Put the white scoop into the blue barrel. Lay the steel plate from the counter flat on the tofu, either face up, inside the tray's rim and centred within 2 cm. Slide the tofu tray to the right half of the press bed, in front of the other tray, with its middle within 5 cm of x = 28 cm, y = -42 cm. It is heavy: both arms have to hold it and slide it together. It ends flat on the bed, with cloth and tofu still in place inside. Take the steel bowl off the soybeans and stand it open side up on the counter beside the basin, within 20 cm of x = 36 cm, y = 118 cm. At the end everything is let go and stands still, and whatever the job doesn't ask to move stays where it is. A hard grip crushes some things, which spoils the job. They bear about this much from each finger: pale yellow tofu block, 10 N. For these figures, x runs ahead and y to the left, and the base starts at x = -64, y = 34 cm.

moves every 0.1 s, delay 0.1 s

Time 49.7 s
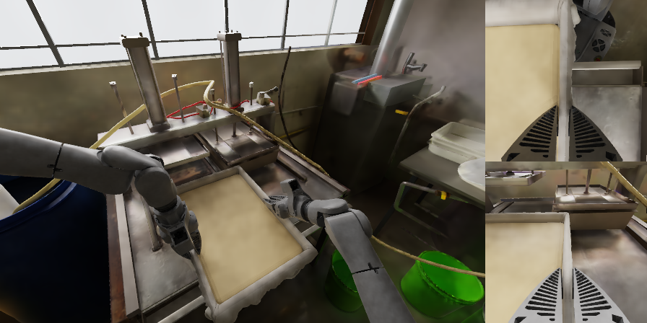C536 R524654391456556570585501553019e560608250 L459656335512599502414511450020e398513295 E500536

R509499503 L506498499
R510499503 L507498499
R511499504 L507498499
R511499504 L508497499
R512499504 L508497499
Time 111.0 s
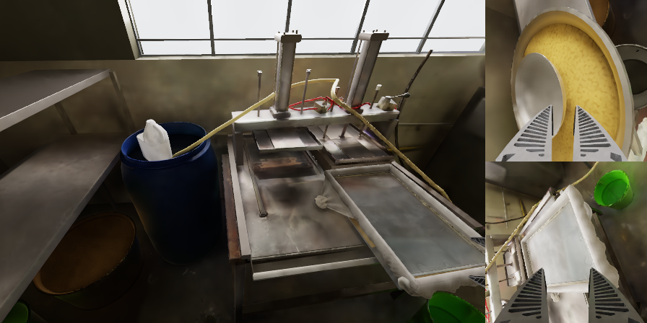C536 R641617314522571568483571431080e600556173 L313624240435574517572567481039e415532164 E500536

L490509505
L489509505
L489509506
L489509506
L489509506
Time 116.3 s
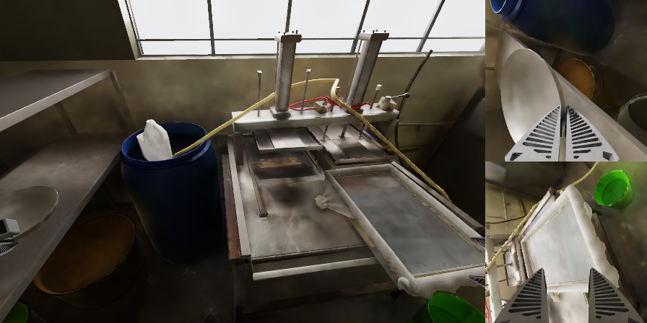C536 R641617314522571568483571431080e600557173 L322640329464578552549563439007e385557207 E500536

L462525531501493499494e495516549
L462519528500493500494e496510548
L462512523499494502494e497505545
L464505519499494502494e498501540
L469501514499495502494e498498532
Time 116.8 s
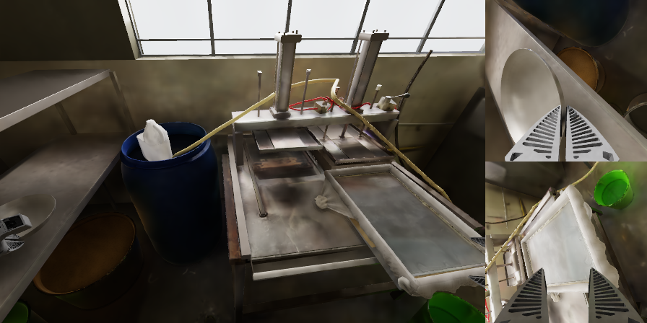C536 R641617314522571568483571431080e600557173 L305655338460580544557560443007e382564229 E500536

L476497510500496502494e499497523
L484495506e499497513
L492496503e500498505
L498498502
hold
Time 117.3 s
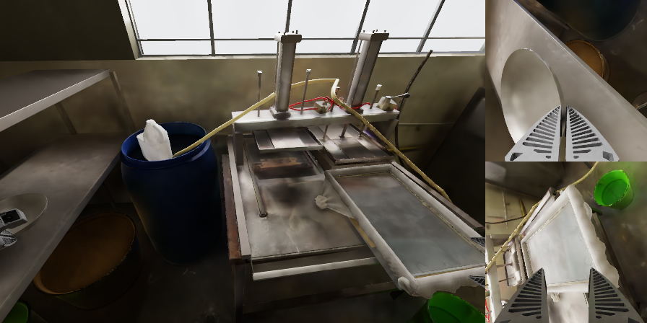C536 R641617314522571568483571431080e600557173 L297655341456580542558560446007e382563238 E500536

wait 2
L500505501
L500511501499500501494
L500515499
L500513500
L500513500
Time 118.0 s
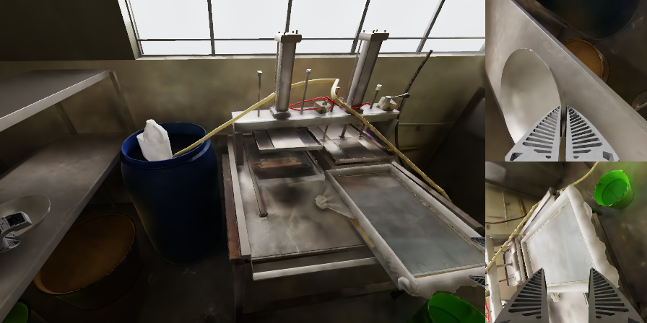C536 R641617314522571568483571431080e600557173 L298660341456580541558560445007e382565240 E500536

L500512500
L500510500
L500509500
L500506500500500501534
L500502500500500501534
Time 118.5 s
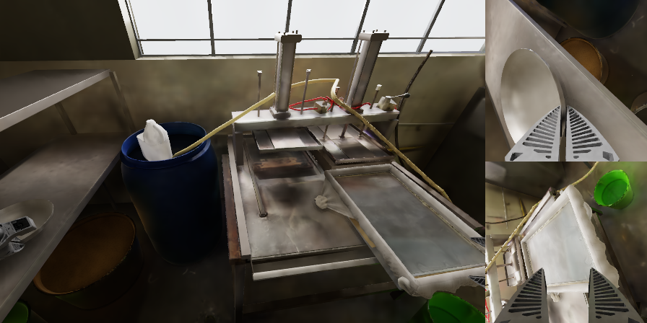C536 R641617314522571568483571431080e600557173 L298665341456580541558561445011e383566242 E500536

L500501499500500500525
L500502498
L500502498
L500502498
L500502498
L510485490
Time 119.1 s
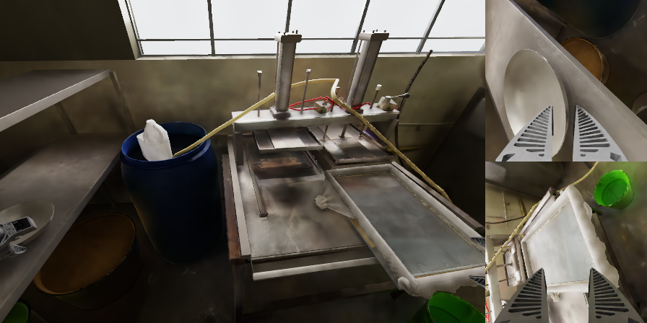C536 R641617314522571568483571431080e600557173 L297665341455579541557561445038e383566240 E500536

L518469482
L523465476
L522467475
L521465477
L520464478
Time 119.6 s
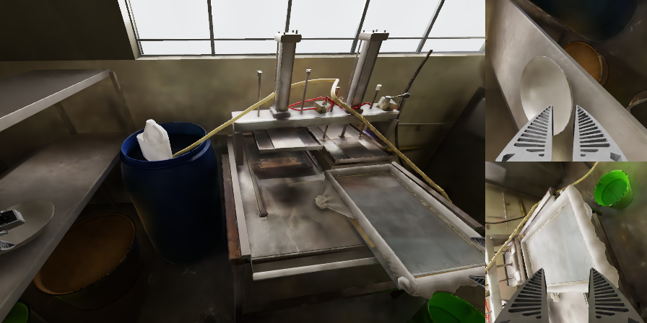C536 R641617314522571568483571431080e600556173 L305646334455579542557562446038e382563226 E500536

L513480486
L506499493
L501503497
hold
hold
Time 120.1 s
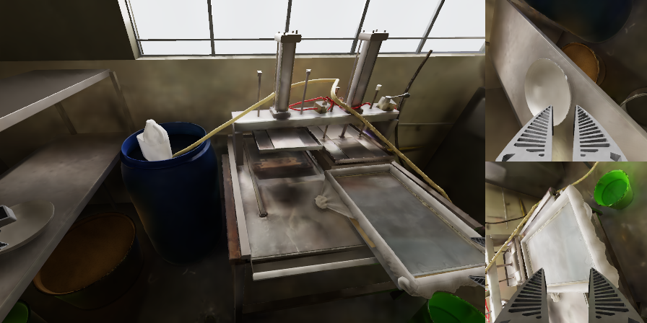C536 R641617314522571568483571431080e600557173 L309639330455579542557561445038e382560219 E500536

hold
hold
hold
hold
hold
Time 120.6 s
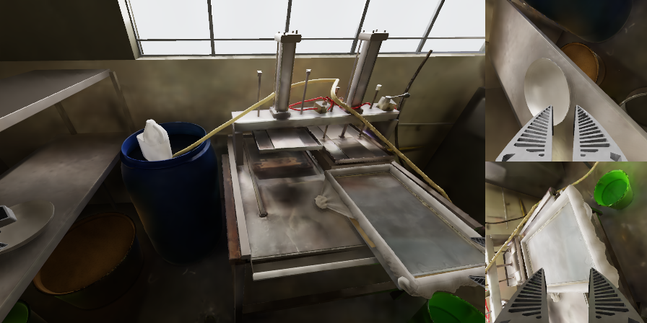C536 R641617314522571568483571431080e600557173 L309639330455579541557561445038e382560219 E500536

hold
hold
hold
hold
hold
